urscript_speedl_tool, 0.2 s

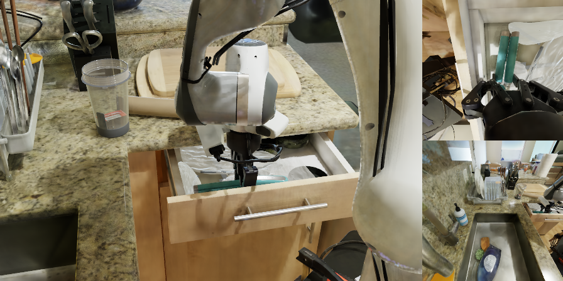R 71 654 812, 1 100 -1, -19 1 98, 51. Camera 555, 0 54 84, 100 0 0

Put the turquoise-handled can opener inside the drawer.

speedl(in_tool([0.001, 0.000, 0.008, 0.00, 0.00, 0.00]), a=5)
rq_move(224)
